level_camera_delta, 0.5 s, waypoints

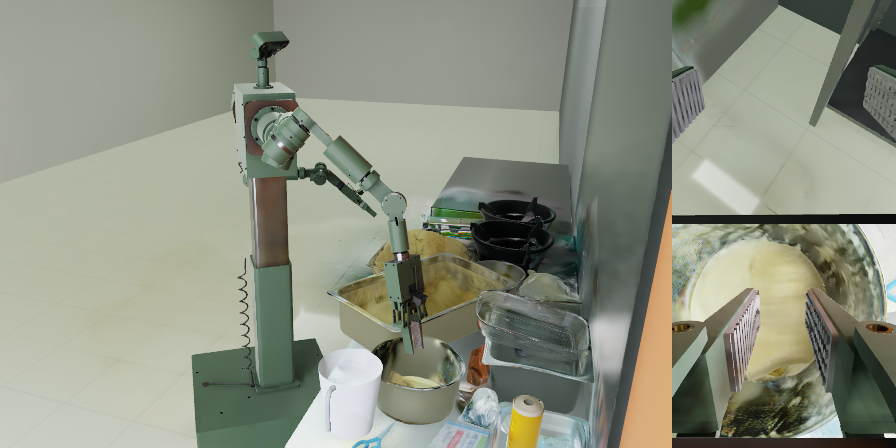R 189 768 1248, 15 96 -22, -69 -5 -72, 28. L 174 914 2658, 71 68 17, 25 -2 -97, 85. Base. Head -47 45. Camera 948, 0 34 94, 100 0 0

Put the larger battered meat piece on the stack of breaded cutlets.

R499594498498504503548 L500500500 B500500501 E500499
